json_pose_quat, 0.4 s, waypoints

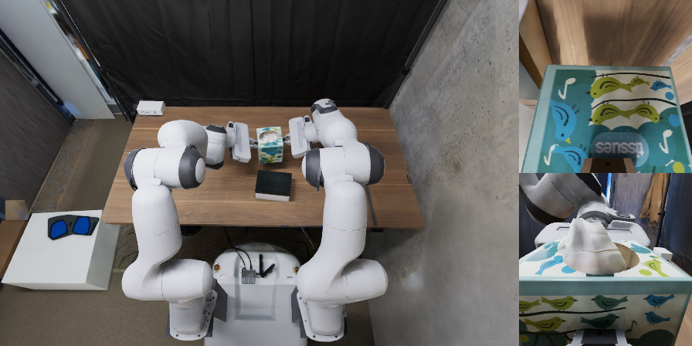R 638 -119 181, -2 93 -36, 100 3 3, 0. L 623 10 174, 10 -92 -39, 99 11 0, 0. Camera -148 -31 1191, 52 2 -86, 1 -100 -2
{"right": {"position": [0.638, -0.119, 0.181], "rotation": [0.398, -0.566, -0.598, -0.404], "gripper": 0.000}, "left": {"position": [0.623, 0.010, 0.174], "rotation": [0.411, 0.556, 0.620, -0.370], "gripper": 0.000}}

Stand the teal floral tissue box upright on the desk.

{"right": {"position": [0.643, -0.095, 0.115], "rotation": [0.425, -0.553, -0.602, -0.388]}, "left": {"position": [0.634, -0.019, 0.113], "rotation": [0.420, 0.554, 0.605, -0.389]}}
